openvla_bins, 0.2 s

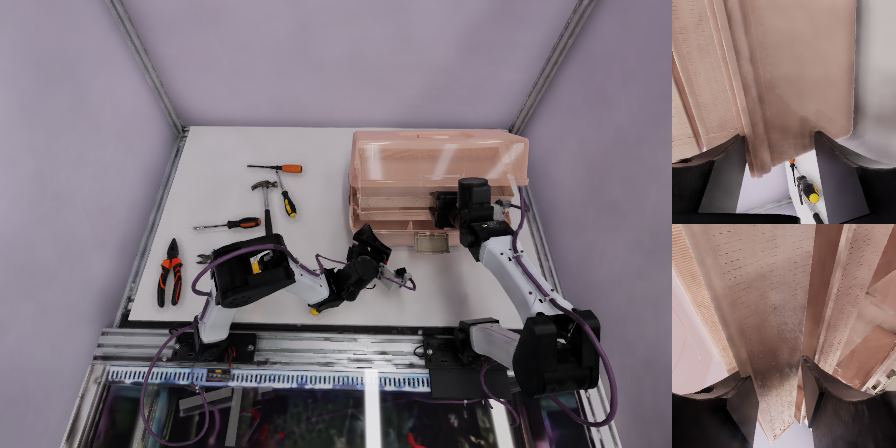R 253 -57 936, 3 -34 94, 1 94 33, 35. L 82 34 988, 47 -56 68, -12 72 68, 60. Camera 944, -1 -52 -85

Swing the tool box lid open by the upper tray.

127 123 126 127 128 128 0 128 128 128 128 128 128 165
